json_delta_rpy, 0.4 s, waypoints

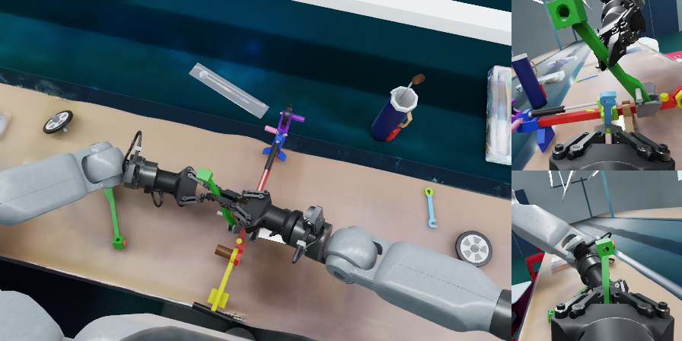R 332 110 162, 20 95 -23, 94 -26 -24, 10. L 355 90 68, 8 -96 -29, -97 -1 -24, 9. Camera 136 -28 1060, 28 7 -96, 24 -97 0

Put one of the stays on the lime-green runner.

{"right": {"position": {"x": -0.2, "y": 0.1, "z": 0.0}, "rotation": {"roll": 0.0, "pitch": 0.0, "yaw": 0.1}, "grip": 0.00}, "left": {"position": {"x": -1.1, "y": -3.1, "z": 0.7}, "rotation": {"roll": 0.1, "pitch": 0.1, "yaw": 0.0}, "grip": 0.00}}
